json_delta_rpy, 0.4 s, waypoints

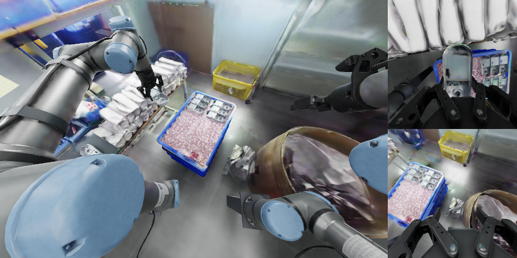R 371 -368 419, 47 0 -88, 0 -100 0, 87. L 511 288 330, 0 0 -100, 84 -55 0, 67. Camera 66 -1 761, 49 11 -87, 10 -99 -7

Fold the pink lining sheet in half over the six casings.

{"left": {"position": {"x": 10.4, "y": 57.3, "z": 72.0}, "rotation": {"roll": 0.0, "pitch": -0.1, "yaw": 7.9}, "grip": 0.62}}
